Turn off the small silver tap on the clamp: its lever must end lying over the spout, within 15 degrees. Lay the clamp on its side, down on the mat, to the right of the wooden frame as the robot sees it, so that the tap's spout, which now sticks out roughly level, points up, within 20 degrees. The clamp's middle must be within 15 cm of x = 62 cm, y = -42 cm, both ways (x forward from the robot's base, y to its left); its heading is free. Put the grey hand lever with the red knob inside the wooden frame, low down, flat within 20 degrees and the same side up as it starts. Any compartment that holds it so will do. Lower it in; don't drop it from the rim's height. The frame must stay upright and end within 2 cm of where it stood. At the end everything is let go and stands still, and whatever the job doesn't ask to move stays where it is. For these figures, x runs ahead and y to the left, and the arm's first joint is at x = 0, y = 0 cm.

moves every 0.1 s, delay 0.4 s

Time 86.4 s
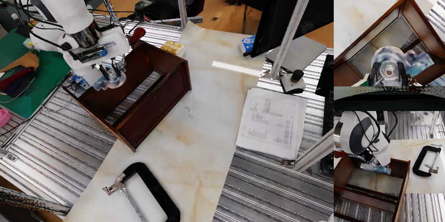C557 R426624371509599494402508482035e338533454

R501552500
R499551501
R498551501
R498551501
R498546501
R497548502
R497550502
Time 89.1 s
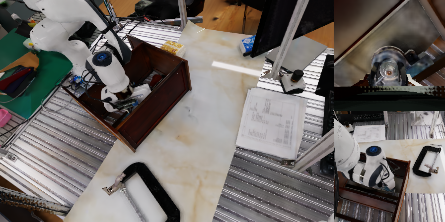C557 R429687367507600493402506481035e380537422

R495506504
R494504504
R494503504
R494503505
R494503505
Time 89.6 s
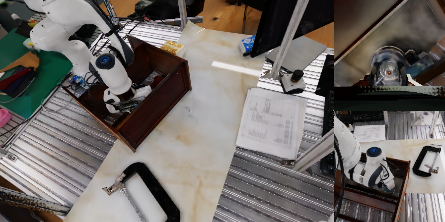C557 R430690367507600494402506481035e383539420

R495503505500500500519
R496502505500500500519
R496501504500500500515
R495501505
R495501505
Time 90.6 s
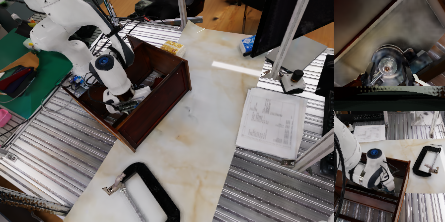C557 R429691368507600495402506483052e383539419

hold
hold
hold
hold
R499492501
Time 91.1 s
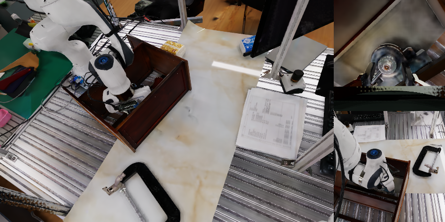C557 R429691368507600494402506483052e383539420

R499483501
R497468503
R496456504499500500500
R494444506
R493437508
R491432510
R490429510
R489428509
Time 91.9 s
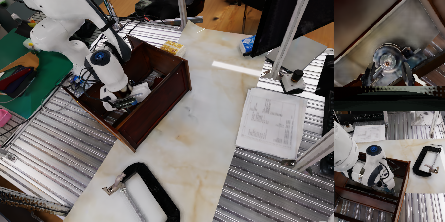C557 R429683368508600495402507481052e376536425

R489428507
R489429504499503501500
R490430501499503503500
R492437497499503504500
R495444493499503504500
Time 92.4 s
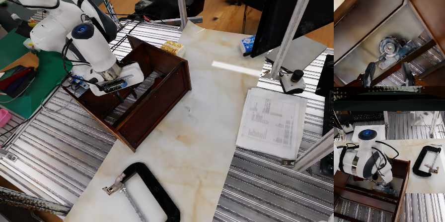C557 R427659372509600496402508480052e354531441

R497464491498504504500
R499480489498504504500
R499492489497504504500
R499496489498504504500
R499497489498504504500
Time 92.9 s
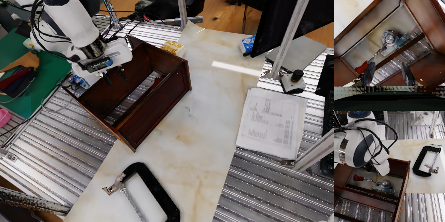C557 R424636375509600498403509480052e338533453

R499497489497504504500
R500497490498503504500
R501498492499502503500
R502500494
R502502495
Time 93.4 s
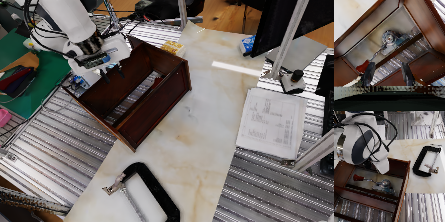C557 R423633375509600498402508480052e337534454

R501502497
hold
hold
hold
R499499502
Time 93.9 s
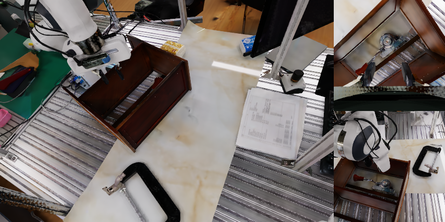C557 R424632373506600496402505483052e338533453

R499499502
R499499502
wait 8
R499501502
R499502502
R499502501
hold
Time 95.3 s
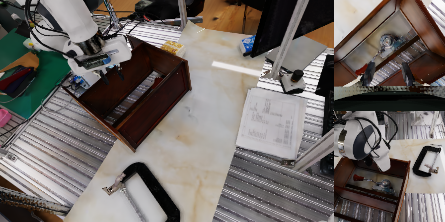C557 R424632372506600496402505483052e339533453

hold
hold
hold
hold
hold
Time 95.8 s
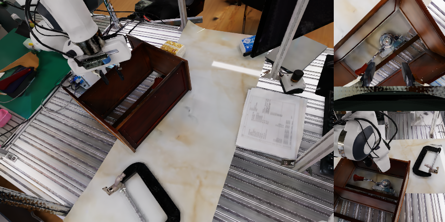C557 R424632373505600496402505483052e339533453

hold
hold
hold
hold
hold
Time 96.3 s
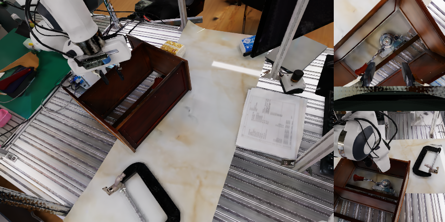C557 R424632373505600496402505483052e339533453

hold
hold
hold
hold
hold
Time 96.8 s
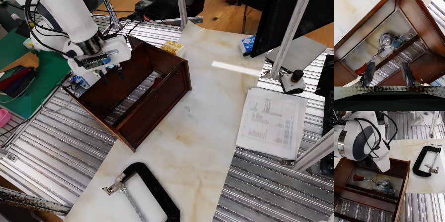C557 R424632373505600496402505483052e339533453

done
